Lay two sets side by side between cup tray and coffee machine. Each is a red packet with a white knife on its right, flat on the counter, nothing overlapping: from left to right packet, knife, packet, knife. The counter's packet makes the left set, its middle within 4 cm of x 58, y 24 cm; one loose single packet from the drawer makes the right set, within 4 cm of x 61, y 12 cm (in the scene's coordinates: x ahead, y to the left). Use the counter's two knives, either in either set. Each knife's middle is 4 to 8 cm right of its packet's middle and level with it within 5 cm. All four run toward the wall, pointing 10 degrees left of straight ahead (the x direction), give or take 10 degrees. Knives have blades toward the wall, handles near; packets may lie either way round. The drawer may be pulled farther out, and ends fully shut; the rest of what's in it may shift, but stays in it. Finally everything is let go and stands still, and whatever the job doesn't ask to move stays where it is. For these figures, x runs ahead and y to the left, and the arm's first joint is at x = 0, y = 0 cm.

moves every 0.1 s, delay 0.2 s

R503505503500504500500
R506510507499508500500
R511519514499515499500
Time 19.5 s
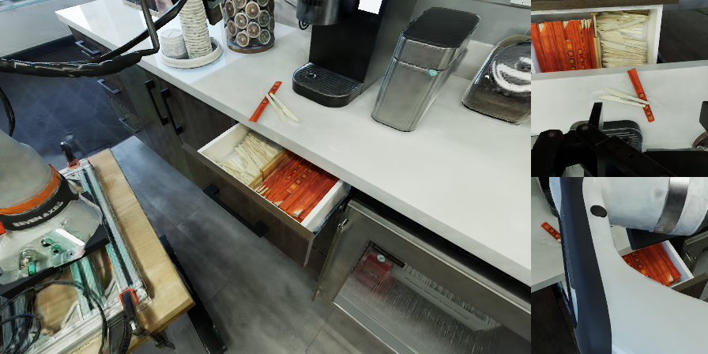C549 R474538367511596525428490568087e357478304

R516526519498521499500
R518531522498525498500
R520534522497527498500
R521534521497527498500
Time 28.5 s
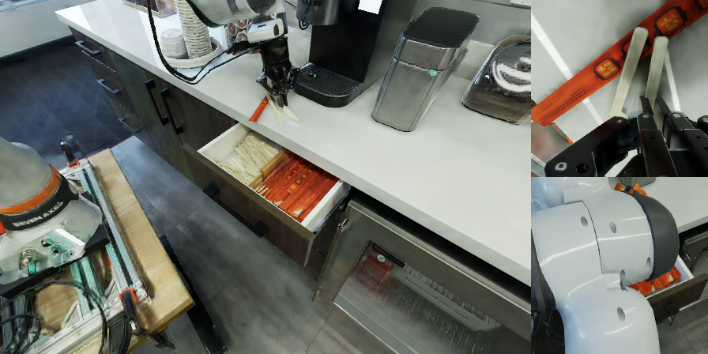C549 R511612416517594470588499548009e429489358

R497445498
R497447498
R497455498
R496469498
R495479498
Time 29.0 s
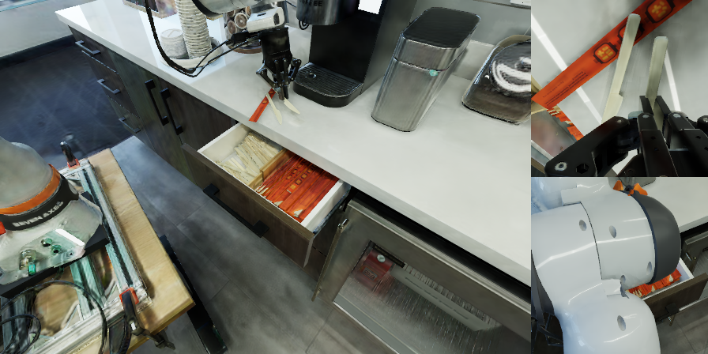C549 R512603416517594470588498547009e426487357

R496485498
R498490500
R499495500
hold
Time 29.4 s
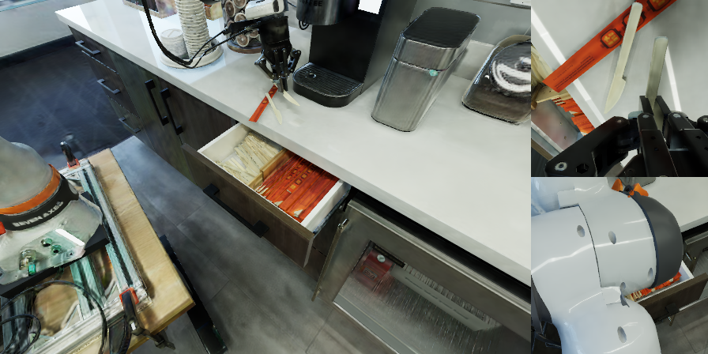C549 R510598415516594469588500548009e424485356

hold
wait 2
R498501503501496500492
R496501506501492500492
R491501510501485500492
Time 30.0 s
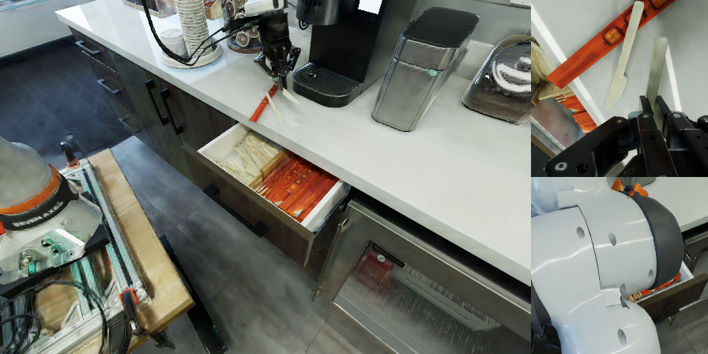C549 R510598415516594469588501548009e424485356

R487502513501479499492
R484502514501475498492
R482501512501473497492
R481500511500472497492
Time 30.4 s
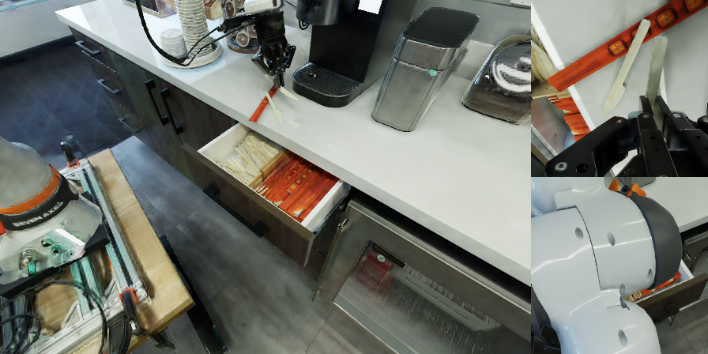C549 R507599421519595474576503565009e422484356

R481499510500472497492
R481499511501471497492
R481499511501471497492
R480499511501471497492
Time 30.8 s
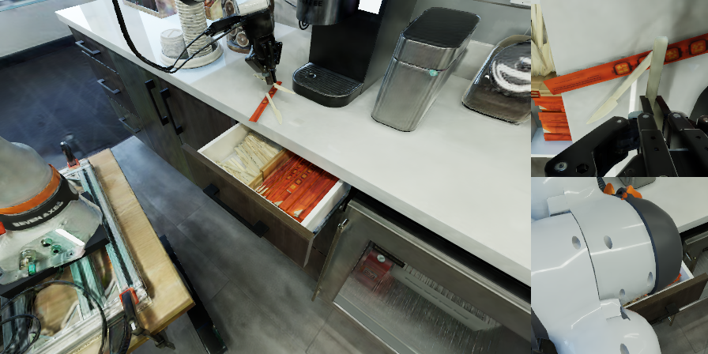C549 R502599425525595479559502581009e419482355

R480499510501471497492
R480499510501471497492
R480500510501472497492
R480500510501472497492
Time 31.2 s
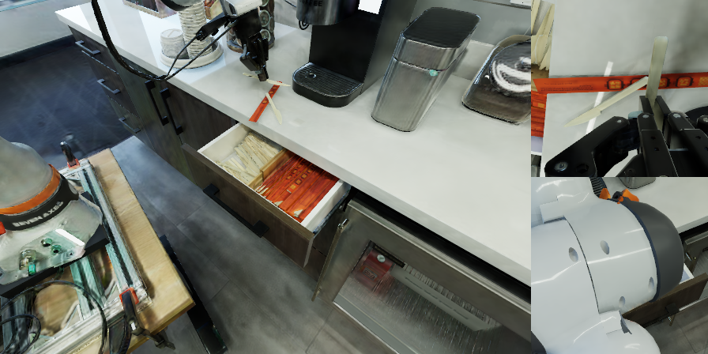C549 R496599431529595488534502594009e415480354

R481500511501472497492
R481499511501471497492
R481499511501471497492
R480499511501471497492
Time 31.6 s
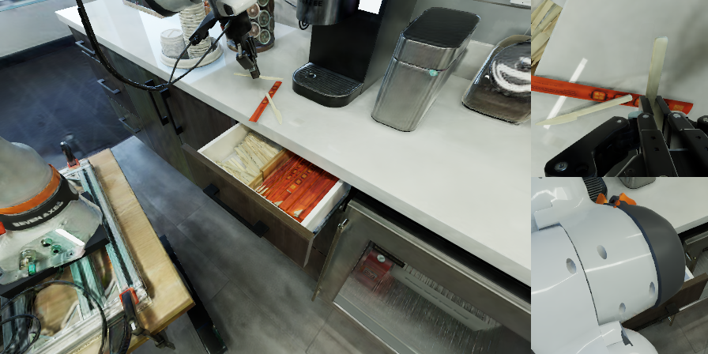C549 R491599436532595497507501600009e412478353

R479499511501471497492
R479499511501472498492
R479499511501472498492
R479499511502472499492
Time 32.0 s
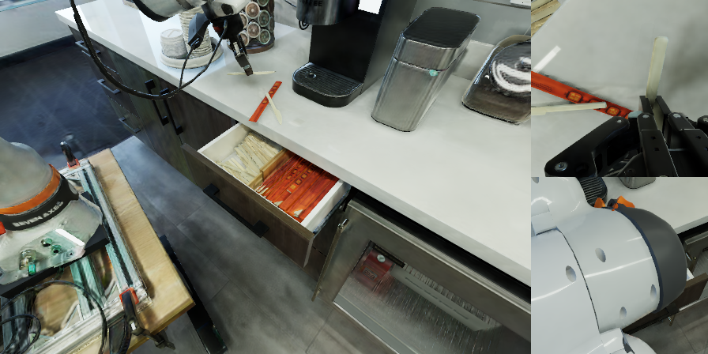C549 R485599442532594507475502597009e411477352

R479499512502472499492
R480501511502473499492
R481502511502473499492
R484504511502473499492
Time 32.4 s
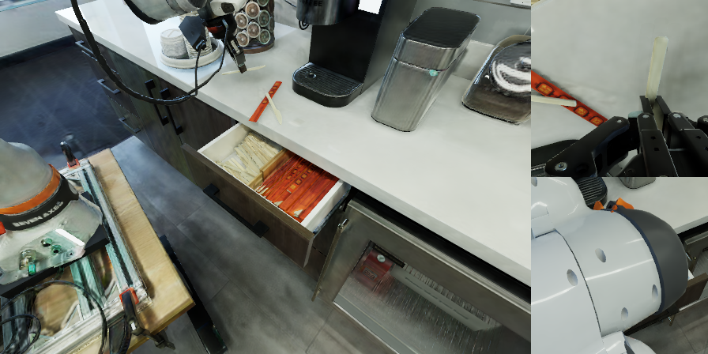C549 R480600446529595514452501588009e410477352

R486506512502473499492
R489512516502480499492
R491518520503486500492
R493518519503492500492
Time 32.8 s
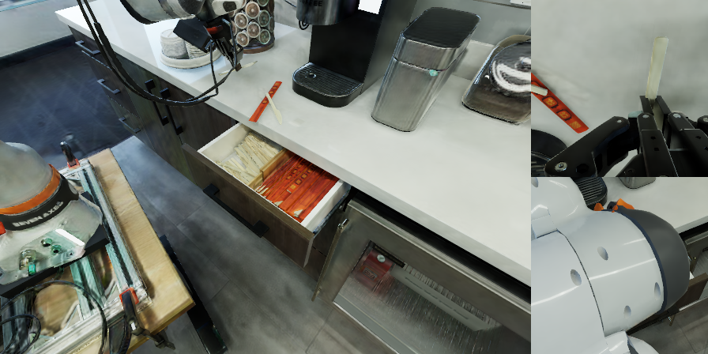C549 R476600450525595521432502573009e411477352

R498519519503495500492
R502517519502497499492
R505515518502498499492
R506513517503500499492
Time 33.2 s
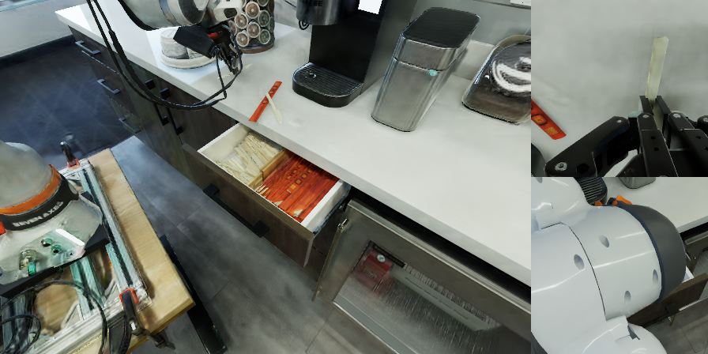C549 R474605453522595523427501568009e415479353

R505512516503501499492
R505511514503501498492
R504511512503501498492
R503511510503501499492
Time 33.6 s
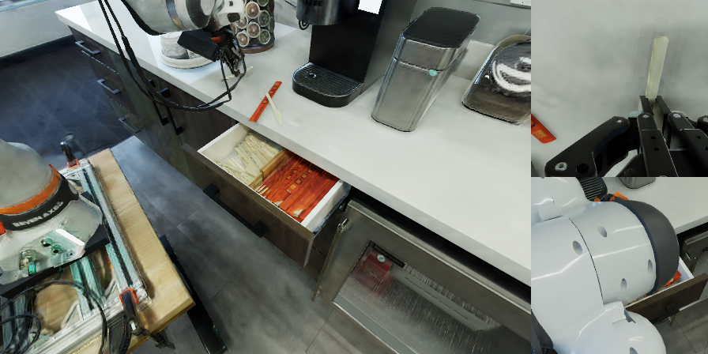C549 R475609455522595523426501567009e418482356

R502510509503501499492
R502507508503501499492
R502505507503501498492
R502503507503501498492
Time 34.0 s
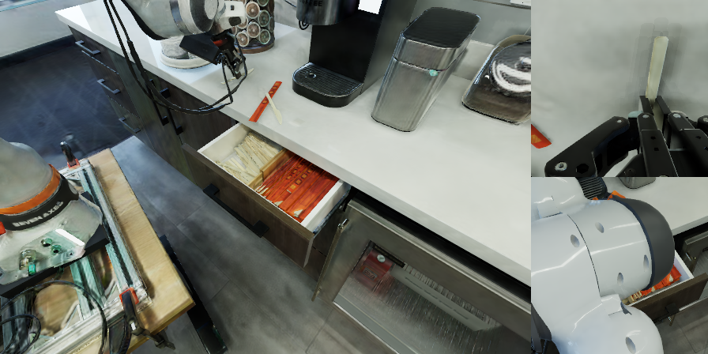C549 R475611456522595523426501567009e420483357

R502502507502501498492
R501502507
R501502506
R500502505
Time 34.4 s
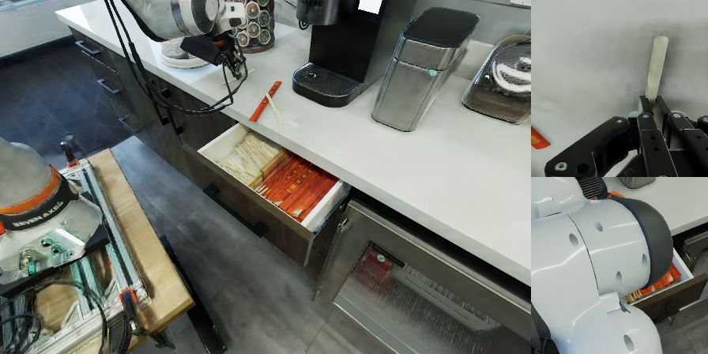C549 R476611457523595523426501568009e420483358

R500502503
R501501502
hold
hold
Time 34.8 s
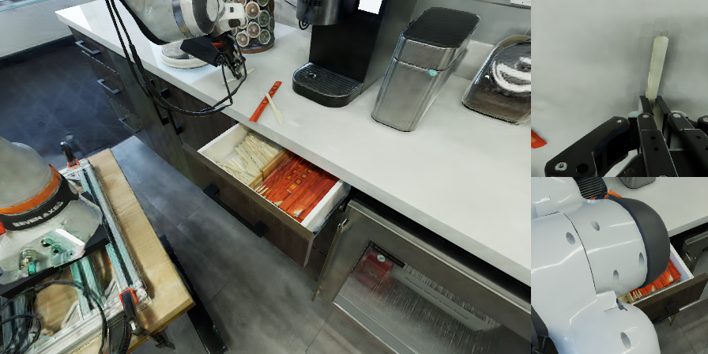C549 R476612458524594524427501568009e420484358

hold
hold
hold
R499499499500500500514
R499498499500500500513
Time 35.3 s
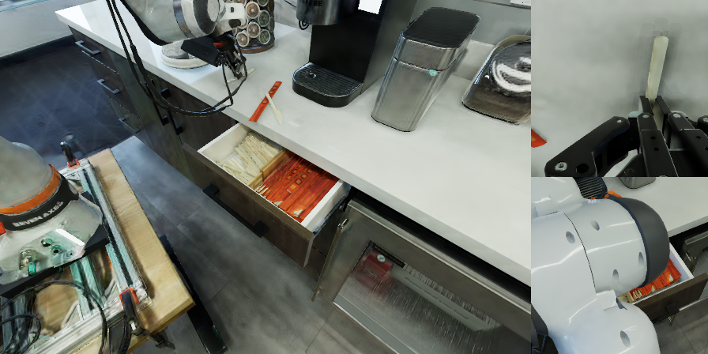C549 R476612458524594525427501568009e420484358

R499491499500500500513
R499484499500500500505
R501483496500504501500
R501483492500508501500
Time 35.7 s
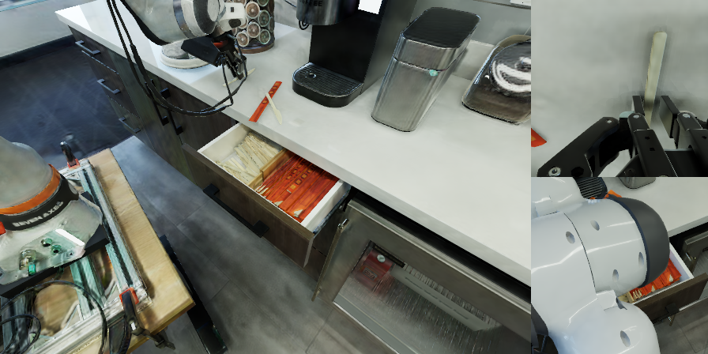C549 R476611459524594525427500568022e420484358

R504484485499515501500
R506486479498521501500
R508487474498525501500
R508487472497527500500
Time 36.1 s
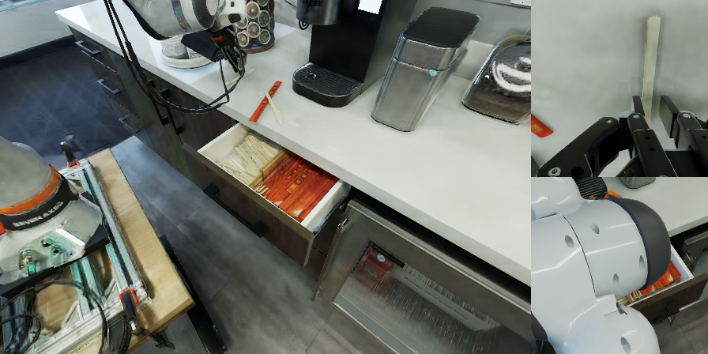C549 R478608458526593524435498576022e418482358

R508489471497528500500
R509490470497528500500
R510492469497528500500
R511494469497528500500
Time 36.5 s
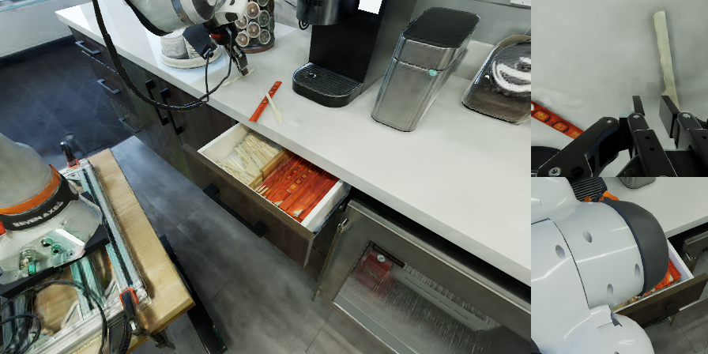C549 R482605453530594516458498591022e415481358

R511495470498528500500
R511495471498528500500
R511496472498528500500
R511496472497528500500
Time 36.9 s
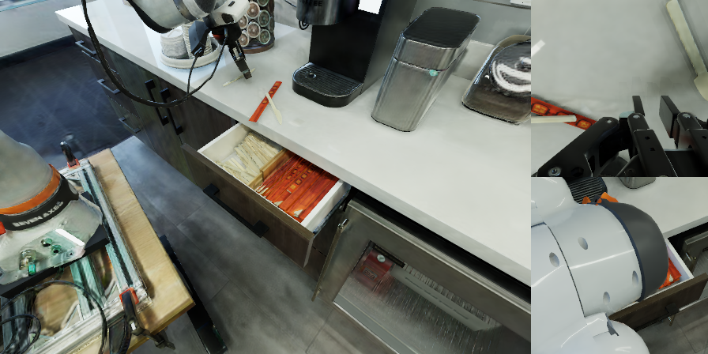C549 R486605446533594507485498599022e413480357

R511496473497528500500
R511496473497528500500
R510496474498528500500
R510497474498528500500
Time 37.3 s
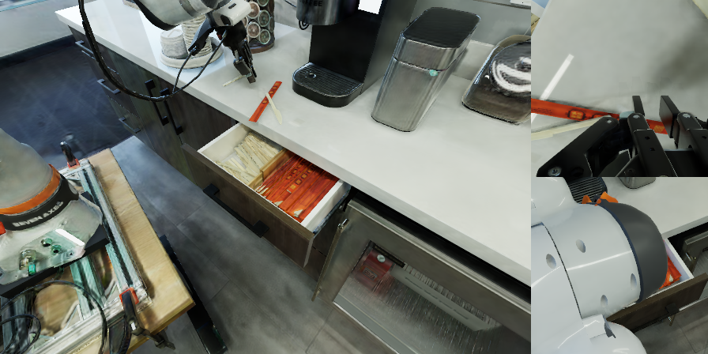C549 R490605439534594497514498599022e413480357

R509498475498528501500
R508500475498528502500
R507501477499528503500
R507503478499529503500
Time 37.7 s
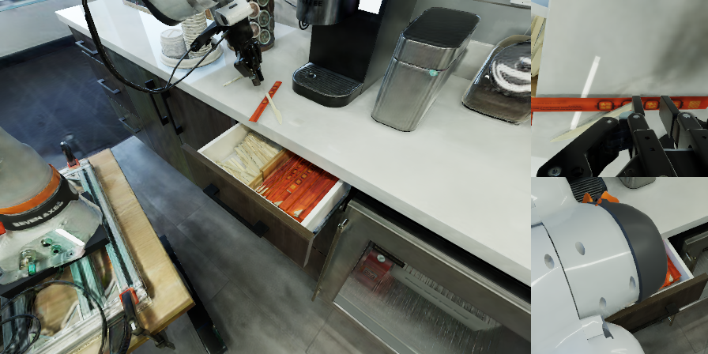C549 R495603431534593487540498592022e413480358

R508504477499529503500
R508504477499529503500
R508505477499529504500
R507506478499528504500
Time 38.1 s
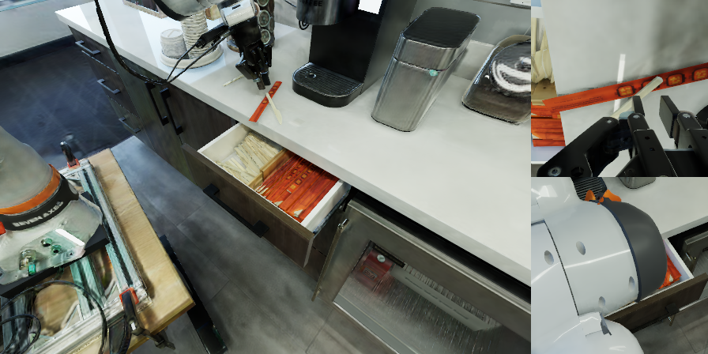C549 R499603424529593479564497576022e415481358

R503506486499520504500
R501507488499519504500
R499507489499519504500
R498506490500518504500
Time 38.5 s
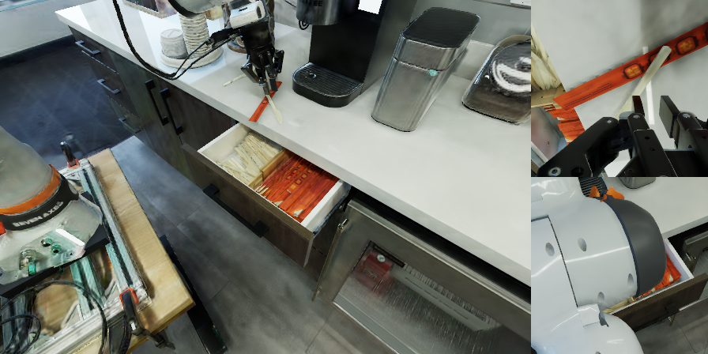C549 R503604418523593472582497558022e417483360

R499506491500517504500
R498506492500516504500
R497506492499516504500
R496506493499515505500
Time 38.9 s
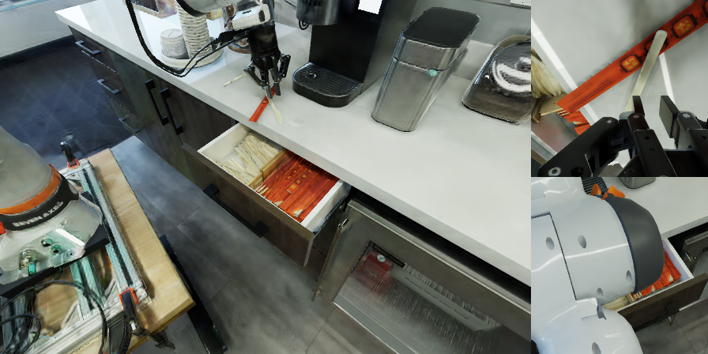C549 R505605415519593470590496544022e419484361

R496507494500514505500
R496507495500513505500
R494506497500509504500
R493504499500506504500
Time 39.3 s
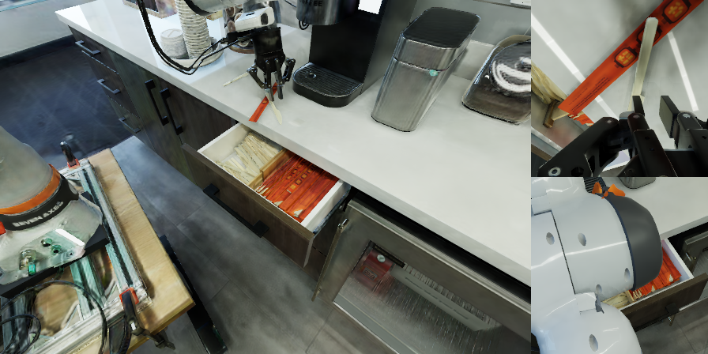C549 R507606413515594468594497533022e420485361

R491503500500504505500
R491502500500503505500
R491502500499502505500
R491502500499502505500
